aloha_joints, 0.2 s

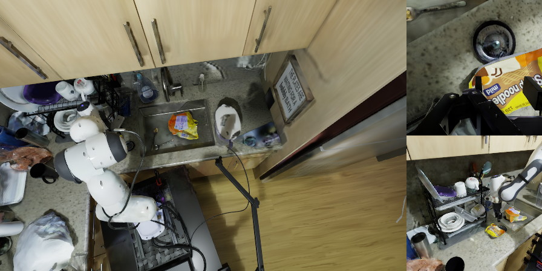R joints -24 16 28 -132 -16 138 -33, 490 26 268, -13 -6 -99, -74 67 5, 54. Camera -156 -297 1464, 34 -15 -93, -40 -92 0
[-0.421, 0.278, 0.483, -2.296, -0.278, 2.402, -0.577, 0.60]

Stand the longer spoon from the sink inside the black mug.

[-0.452, 0.280, 0.432, -2.304, -0.243, 2.407, -0.506, 0.60]
